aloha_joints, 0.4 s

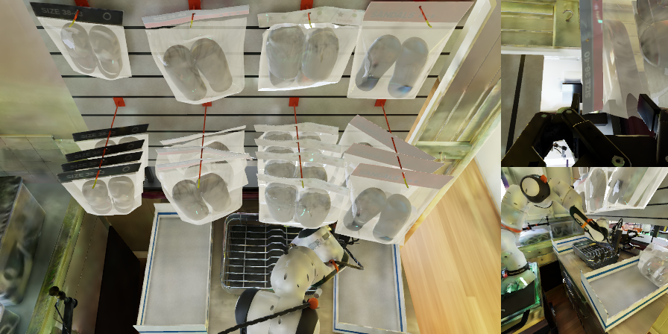R joints -9 35 -16 -96 -140 144 66, 754 -377 215, 69 -72 -11, -10 6 -99, 64. Camera -16 2 1504, 59 2 -80, 3 -100 0
[-0.153, 0.609, -0.277, -1.668, -2.440, 2.517, 1.156, 0.76]

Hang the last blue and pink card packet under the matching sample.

[-0.161, 0.689, -0.267, -1.585, -2.424, 2.479, 1.166, 0.75]
